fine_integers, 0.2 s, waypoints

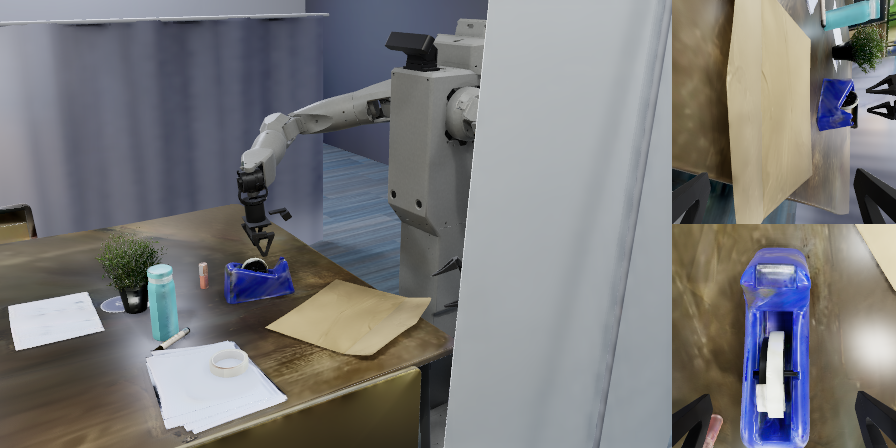R 560 -162 157, -9 2 -100, 25 97 0, 89. L 248 292 113, 75 -53 -38, 16 -41 90, 89. Base. Head 0 58. Camera 1406 1463 895, -53 -77 -34, -82 57 0
56046,-16228,15731,-3818,-30228,-155,8933,24774,29213,11316,19218,7084,7735,8935,0,0,0,1,10179

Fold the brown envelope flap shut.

56057,-16226,15746,-3818,-30228,-156,8914,24784,29209,11326,19205,7075,7753,8910,986,138,0,0,10193
